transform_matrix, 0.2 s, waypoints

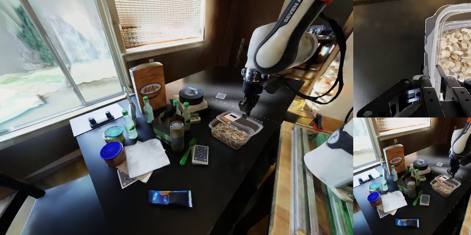R 279 -135 116, -10 4 -99, 30 95 1, 15. Camera 253 430 467, 49 -63 -60, -80 -59 -4
matrix: -0.948 0.304 -0.095 0.279 0.302 0.953 0.036 -0.135 0.102 0.005 -0.995 0.116; gripper: 0.015

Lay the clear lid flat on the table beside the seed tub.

matrix: -0.947 0.305 -0.101 0.279 0.303 0.952 0.034 -0.137 0.107 0.002 -0.994 0.115; gripper: 0.000
